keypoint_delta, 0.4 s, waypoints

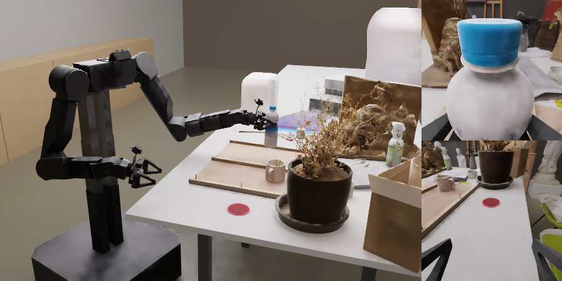R -210 657 1403, 97 20 -10, -10 0 -99, 100. L 302 588 1851, 98 17 -13, -13 0 -99, 54. Base. Camera 787, 0 34 94, 100 0 0

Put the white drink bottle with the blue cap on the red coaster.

R500500500500500495501500504 L391495444471498467482498380 B500500500
